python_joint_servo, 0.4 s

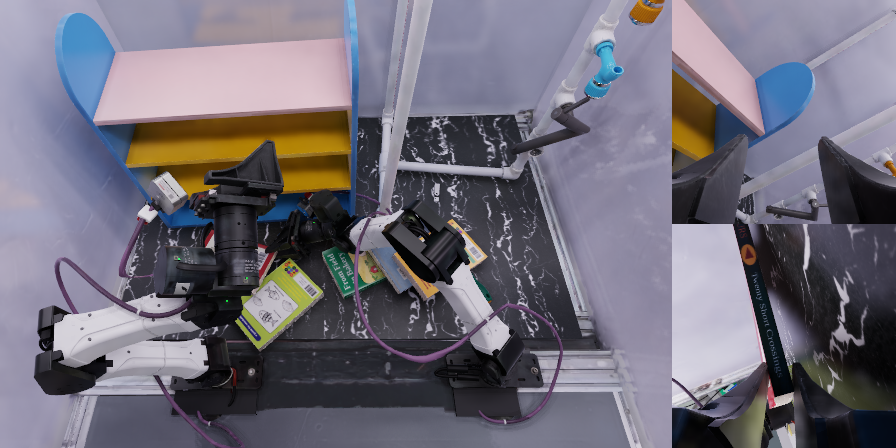R joints 47 137 83 27 -38 80, 291 200 36, 2 93 -38, -15 -37 -92, 19. L joints -74 55 58 51 -71 -7, 212 144 496, 96 8 26, -18 -52 84, 55. Camera -181 18 963, 51 2 -86, 0 -100 -3
right.servo_j([0.820, 2.398, 1.440, 0.472, -0.661, 1.399])
right.gripper.move(0.019)
left.servo_j([-1.286, 0.961, 1.006, 0.891, -1.244, -0.126])
left.gripper.move(0.055)

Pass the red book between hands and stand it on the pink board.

right.servo_j([0.858, 2.168, 1.035, 1.017, -0.576, 1.804])
right.gripper.move(0.000)
left.gripper.move(0.056)
